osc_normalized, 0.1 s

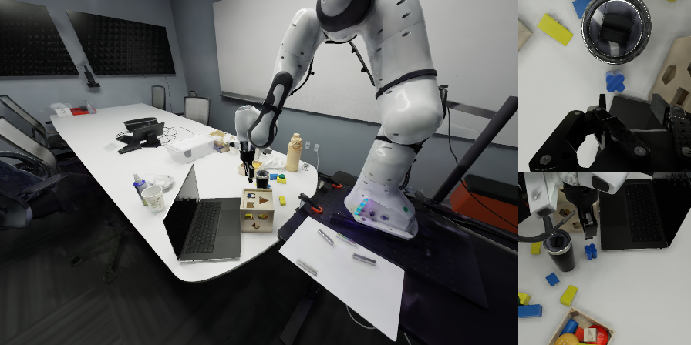R 501 113 145, -2 -4 -100, -87 50 0, 60. Camera 5 608 628, 55 -64 -54, -75 -66 2

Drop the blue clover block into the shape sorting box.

[0.000, -0.002, -0.052, 0.001, 0.001, 0.014, -0.38]
